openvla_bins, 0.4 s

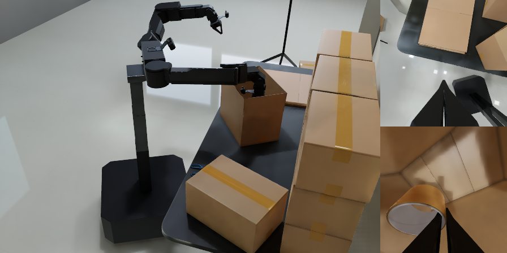R 392 -118 2184, -2 86 51, 26 -49 83, 8. L 207 -633 2507, 50 74 46, -8 57 -82, 0. Base. Camera 1297, 0 -83 -56

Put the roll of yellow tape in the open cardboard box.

127 135 133 129 128 130 0 128 128 128 128 128 128 0 128 128 128
